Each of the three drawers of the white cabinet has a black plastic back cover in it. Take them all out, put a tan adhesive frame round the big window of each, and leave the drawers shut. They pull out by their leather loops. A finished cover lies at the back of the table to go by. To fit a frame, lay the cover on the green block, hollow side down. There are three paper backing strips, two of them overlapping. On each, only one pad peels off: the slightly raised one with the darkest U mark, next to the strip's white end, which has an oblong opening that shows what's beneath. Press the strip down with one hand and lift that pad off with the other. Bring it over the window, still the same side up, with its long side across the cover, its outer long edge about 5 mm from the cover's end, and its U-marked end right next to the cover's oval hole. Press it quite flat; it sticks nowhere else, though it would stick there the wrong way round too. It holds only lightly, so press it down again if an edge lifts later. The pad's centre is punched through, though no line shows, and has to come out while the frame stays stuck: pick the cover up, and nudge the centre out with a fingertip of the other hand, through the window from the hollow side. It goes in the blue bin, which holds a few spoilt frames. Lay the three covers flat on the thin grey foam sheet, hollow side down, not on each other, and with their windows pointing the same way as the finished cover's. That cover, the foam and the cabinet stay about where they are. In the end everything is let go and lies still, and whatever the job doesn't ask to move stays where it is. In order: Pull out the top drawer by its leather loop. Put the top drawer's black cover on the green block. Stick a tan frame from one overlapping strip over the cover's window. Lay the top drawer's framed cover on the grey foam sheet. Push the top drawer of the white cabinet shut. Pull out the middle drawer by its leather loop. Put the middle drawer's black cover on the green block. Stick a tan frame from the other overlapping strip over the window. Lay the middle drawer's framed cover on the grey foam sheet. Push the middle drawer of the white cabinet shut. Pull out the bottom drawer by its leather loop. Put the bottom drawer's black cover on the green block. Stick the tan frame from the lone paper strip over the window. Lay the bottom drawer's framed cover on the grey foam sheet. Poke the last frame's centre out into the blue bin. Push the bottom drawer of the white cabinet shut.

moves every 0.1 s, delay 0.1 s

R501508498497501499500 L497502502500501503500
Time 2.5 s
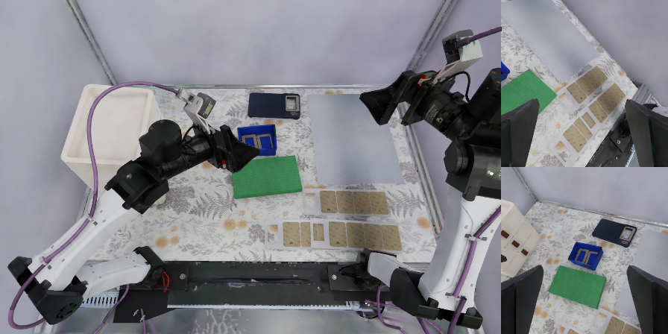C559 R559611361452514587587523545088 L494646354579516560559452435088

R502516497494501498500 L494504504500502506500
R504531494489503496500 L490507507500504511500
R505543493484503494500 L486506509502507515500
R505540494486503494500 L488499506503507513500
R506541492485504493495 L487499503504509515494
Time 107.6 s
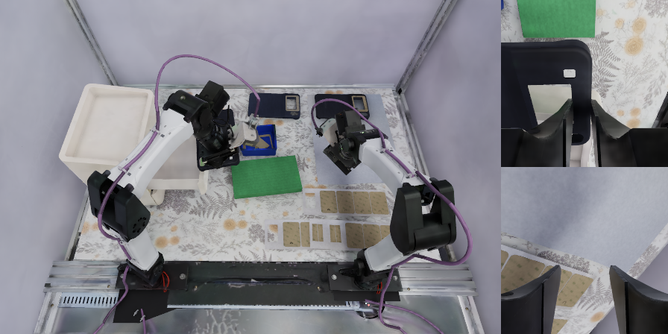C559 R576713380517588544574459554052 L476688365538593503514497401018

R499489470494515506500 L537477516509486495490
R498490468494515507500 L537476517509485495490
R497490464493517508500 L544474520510483494490
R497490469494514507500 L537476517510486494490
R497490467494514508508 L538477514509486494490
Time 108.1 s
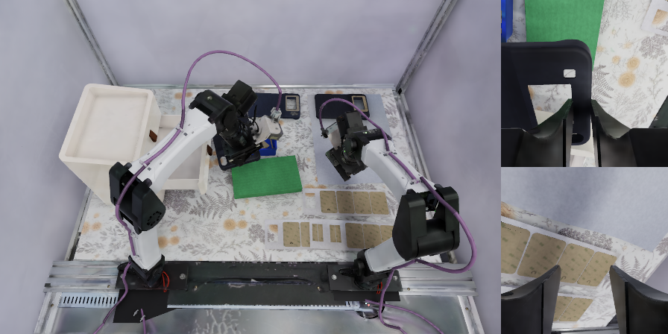C559 R575712370516592535585469542052 L493689367538592508527497404018

R497491466493515508508 L539476516509484493490
R497491462492516509506 L546474519509483492490
R498492467493514507500 L537475517509485493490
R498493463491515508500 L538479515508482493490
R498495458490517508500 L537482515507479493490
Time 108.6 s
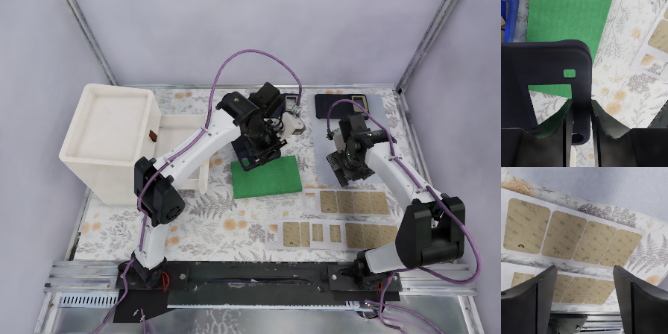C559 R573710363512595528592478533060 L506690369538592513538497408018

R499495457490517508500 L536481516508478492490
R499495450488521510507 L538486516507475491490
R498497443486523511507 L536490515506472491490
R498499441484524512508 L535491517505469491490
R497500442484523511500 L534493518505467490490
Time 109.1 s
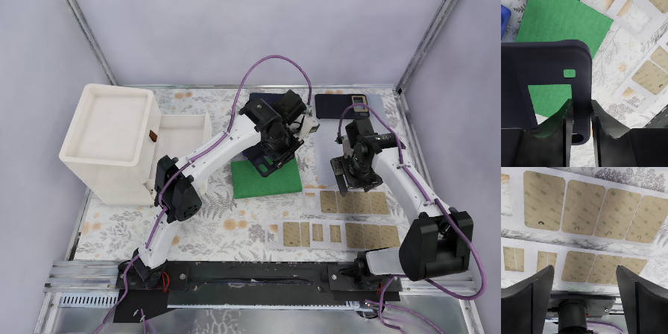C559 R571709352506598520598491517066 L518696370535592518558494419018

R498500455487517508500 L529495517505466490490
R499500467489511505500 L524495516505466491490
R500500476492506502500 L521494516505466491490
R501500481493505501500 L518498516504466493490
R502500483494504500500 L515500516504466493490
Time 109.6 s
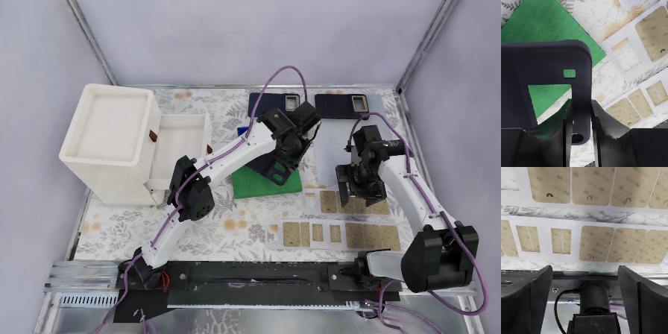C559 R570708344500599513600499503069 L527705371529593525582490444018

R502500483494504500500 L513499516504466494490
R503500485494503500500 L510497515505466494490
R502500489496502500500 L508496515505467495490
R502500494 L507490514506474495490
R500500497 L505490514506477496490
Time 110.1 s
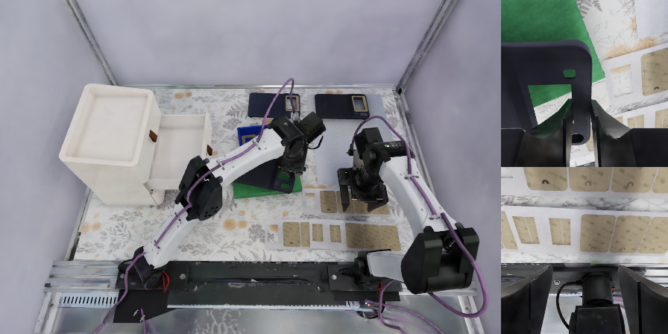C559 R571708339501600507600499500069 L529716371517595528597488480018

L504488513506479496490
L504486513506481496490
L503486512506483497490
L502485511506485498490
L502484511507485498490
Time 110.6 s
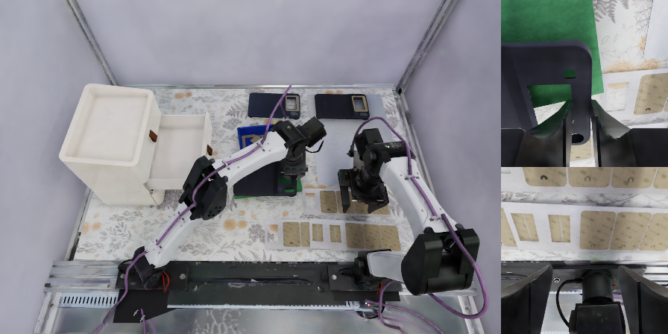C559 R571708339501600507600499500069 L530721372513595527599488497018

L502483511507486498490
L502482510507487498490
L501480510507490498490
L501480509507492498490
L501479508506494498490
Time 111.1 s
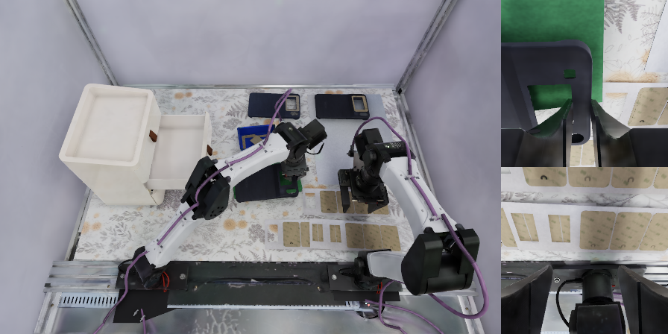C559 R571708339501600507600499500069 L530723373509595529599488508018

L501480507506495499490
L501479507506495499490
L501479507506496499490
L500480507506497499490
L499485506505499499490
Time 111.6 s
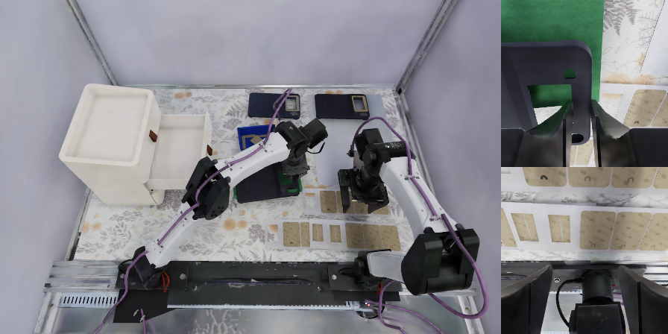C559 R571708339501600507600499500069 L530720374509595531598487512018

L499489504504499500490
L499490503
L500490502
L501491501
L502492500
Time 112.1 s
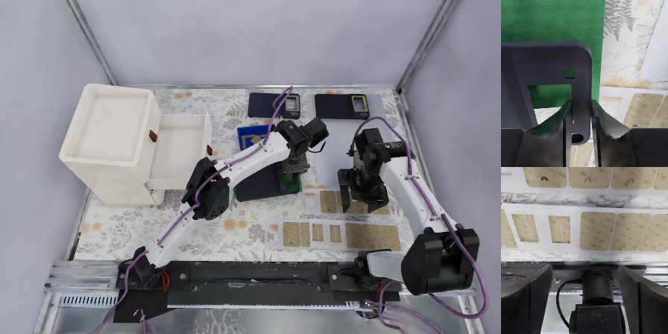C559 R571708339500600507600500500069 L530720375507594533598488513018

L502493500
L502493500
L501493500
L501494500
L501494500
L501496500
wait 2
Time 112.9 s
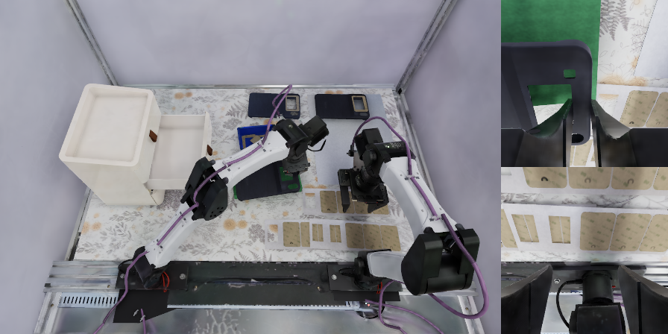C559 R571708339500600507600500500069 L530717375508593535598487513018

L500502500
hold
L500502499
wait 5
L501508500
L502515500499500501490
L502522500499500502490
L503527500499500503490
L502533500499500504490
L502538501499500505490
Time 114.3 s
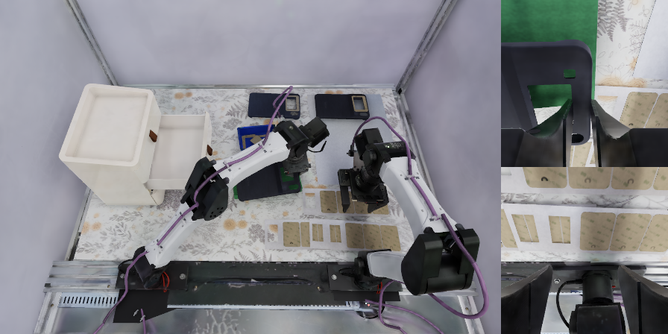C559 R571708339500600507600500500069 L531719375509593535598486512018

L500536502499499505490
L498533502499499505490
L496532502498499506490
L495531502498499507490
L496529502498499506490
